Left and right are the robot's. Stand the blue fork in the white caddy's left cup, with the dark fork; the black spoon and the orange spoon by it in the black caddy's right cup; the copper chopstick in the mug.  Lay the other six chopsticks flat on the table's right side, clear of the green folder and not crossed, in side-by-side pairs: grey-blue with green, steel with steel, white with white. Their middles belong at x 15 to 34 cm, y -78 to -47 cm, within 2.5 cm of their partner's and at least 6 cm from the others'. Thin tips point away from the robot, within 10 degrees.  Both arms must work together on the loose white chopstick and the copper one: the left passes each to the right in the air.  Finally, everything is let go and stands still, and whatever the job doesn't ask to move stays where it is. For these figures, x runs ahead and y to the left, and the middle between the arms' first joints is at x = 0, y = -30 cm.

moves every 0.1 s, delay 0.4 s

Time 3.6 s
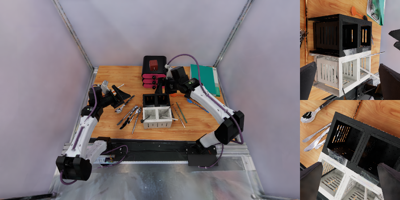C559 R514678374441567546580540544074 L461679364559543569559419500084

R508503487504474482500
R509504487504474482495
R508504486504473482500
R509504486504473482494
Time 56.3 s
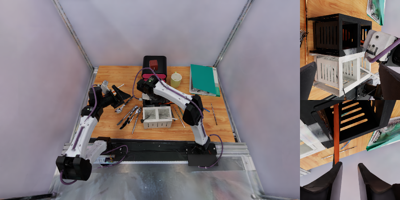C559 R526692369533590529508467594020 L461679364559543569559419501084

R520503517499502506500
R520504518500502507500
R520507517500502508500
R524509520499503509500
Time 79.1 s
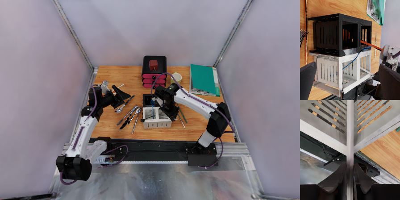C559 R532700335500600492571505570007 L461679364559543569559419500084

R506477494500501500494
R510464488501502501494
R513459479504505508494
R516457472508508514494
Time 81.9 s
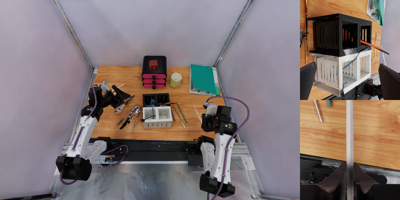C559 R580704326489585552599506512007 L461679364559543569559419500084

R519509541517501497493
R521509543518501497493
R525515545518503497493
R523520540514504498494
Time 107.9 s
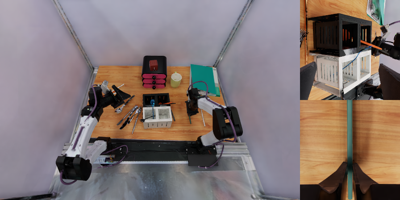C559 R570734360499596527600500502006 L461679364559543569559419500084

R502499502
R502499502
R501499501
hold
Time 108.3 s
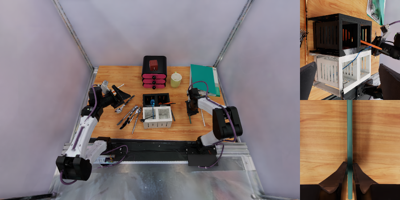C559 R570734360500596528600500501006 L461679364559543569559419500084

hold
hold
R500499501500500499514
R500499501500500499509
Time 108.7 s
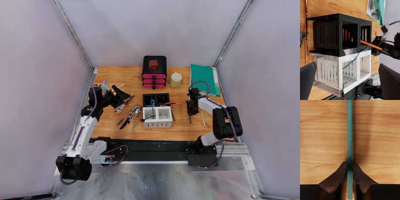C559 R571734360500596528600500500006 L461679364559543569559419500084

R500499501500500500507
hold
R499499501
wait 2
R499498501
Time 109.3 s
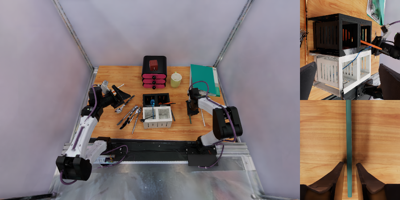C559 R571734360501596528600499500015 L461679364559543569559419500084

R499497501
R496487501501499501500
R493477500502499502500
R481472498507498505500
R470469496513496508500
R458474493517495512504
R452484489518494514500
R464496489512496512500
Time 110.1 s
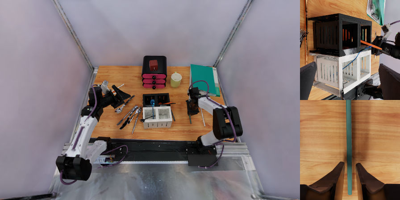C559 R571732361500596528600500500014 L461679364559543569559419500084

R465498494512497512500
R466495499513497511500
R465494499514497511500
R473494500512497509500
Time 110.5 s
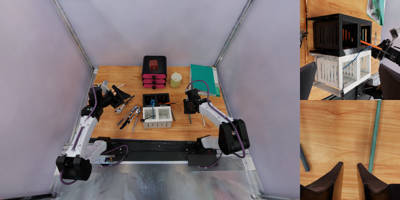C559 R561724359490590543600508506017 L461679364559543569559419500084

R480497503512499508505
R484501503512500508505
R483503501512498507500
R484501502511498507500
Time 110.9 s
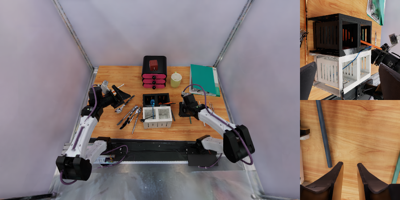C559 R551723356480584550598517512018 L461679364559543569559419500084

R485498505511499506500
R488497506509499505500
R491500505509499505500
R493502504509499505500
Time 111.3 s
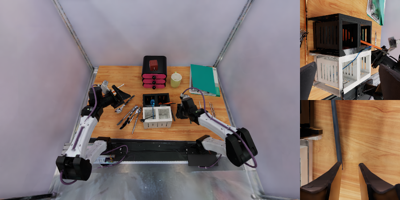C559 R547725355474579556597522514022 L461679364559543569559419500084

R493505502509499505500
R493502502508499504500
R493497504507499504500
R494494505506499503500
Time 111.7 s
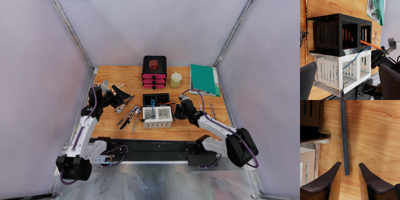C559 R544726356471575560596525516022 L461679364559543569559419500084

R496495504505499502500
R497497502504499502500
R497497501504499501500
R498498501503499501500
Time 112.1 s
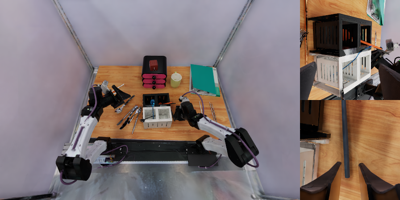C559 R543728356469572562595526518022 L461679364559543569559419500084

R498499500
hold
hold
hold
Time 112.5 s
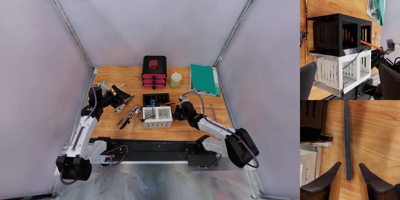C559 R543727356468570564594527518022 L461679364559543569559419500084

hold
hold
R499506499
R498510498
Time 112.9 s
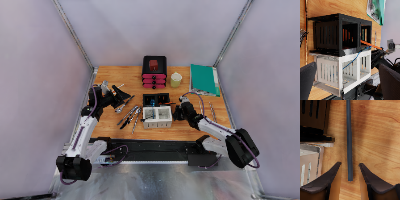C559 R542726357467569565594527519022 L461679364559543569559419500084

R497513498
R497513499
R496511501
R496509502
R496509502
R497509501
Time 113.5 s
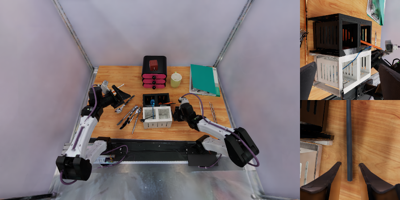C559 R542729356467569564594527520022 L461679364559543569559419500084

R498507501
R499504501
R500503501
R500503500
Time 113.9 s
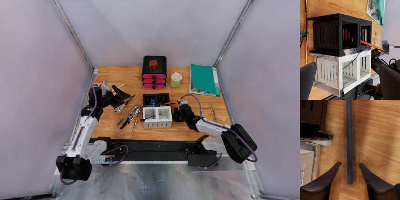C559 R541732356467569564594526520022 L461679364559543569559419500084

R500503500
R501504499
R501503500
R501503499
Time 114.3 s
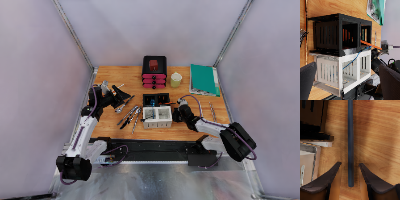C559 R540732356466568565594527520022 L461679364559543569559419500084

R501503498
R502503498
R502503498
R502504498499500499477 L498503505501502502500
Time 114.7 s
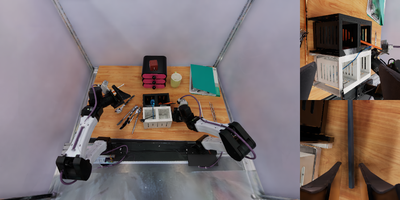C559 R540733356466568565594527520022 L461679364559543569559419500084

R502505498499500499477 L496507510501504504500
R502505498500500500486 L492514521503509508492
R503504498501501500494 L488517530506513512492
R503504498501501500494 L490509528509513510494
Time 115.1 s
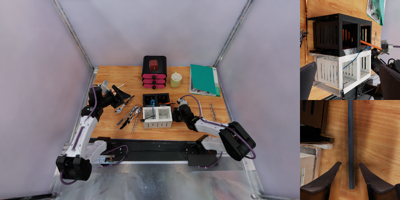C559 R540733356467568566594527520018 L461679364559543569559419500084

R503504498501501499494 L490507529512515512493
R503504497 L490507530513517512493
R504505497 L490505531513516512495
R506500496501501499494 L488511533512517513493
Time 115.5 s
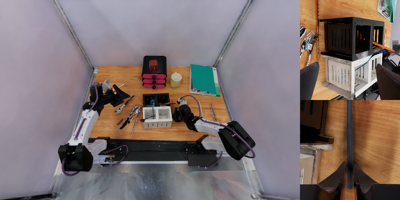C559 R540733357466567566594528520007 L458686369559550563564423501077

R508495496 L487513533512518514494
R509493496 L489510530511517512495
R517483495502502497494 L487514530509517512493
R523474496503503496494 L487518528508518513493
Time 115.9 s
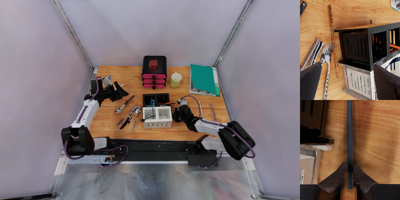C559 R540733357466566567594528519007 L455690377561553559571430490070

R525471498504503495494 L488516524507517512500
R534477497504506491494 L487518526506517513494
R540484495503508486494 L487520525506518513494
R539488496503509485494 L487517523505516512495
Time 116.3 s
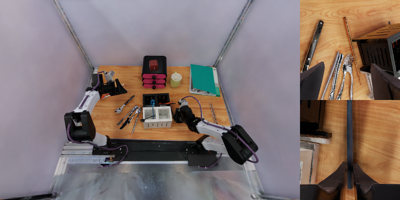C559 R542731354467567567594528519007 L451696389562557554577443472060

R542490496503510484494 L485521525505516512493
R544493497503511483494 L484523524504516513493
R541493498503510485494 L485520523504514513500
R532499500502508488494 L483522524504515514493
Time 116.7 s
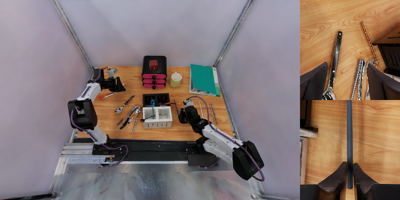C559 R551726352476567570597521513007 L447702399562562549579455457053

R524508499500506490494 L482524524504515515494
R518512500499504492494 L483521522503514514500
R513515500499502494494 L482525523503514514493
R508510504501501497494 L482525521502514514493
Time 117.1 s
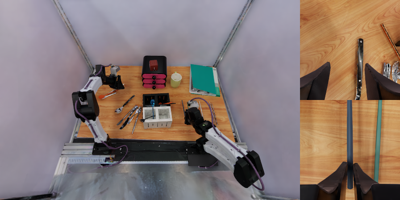C559 R562726351492568573600508504007 L444708409561566543576467444045

R504505508503501499494 L483523521502514514495
R501500509505501500494 L485523516501513513495
R500497509505500500494 L487522508500511512500
R501496507505500500494 L490520503499510510500
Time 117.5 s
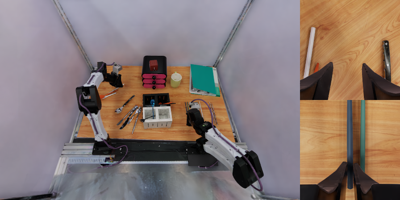C559 R566730349499571570600501501007 L440714417558571540572479434039

R501496507504500500494 L492517501499508508500
R501496506504500500494 L494514501499507507500
R501496506504500500494 L496512500498506505500
R501497505503500500494 L498511498498505505500
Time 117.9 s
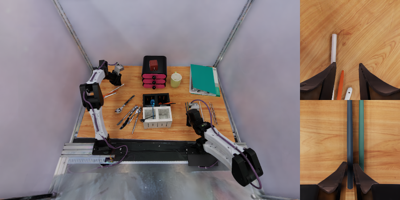C559 R567733349500571570600500500007 L435721426553576537565492424030

R501497504 L499512497498505504500
R501498503 L500513495498505504500
R500498502 L501514495498505504500
L501513495497504503500
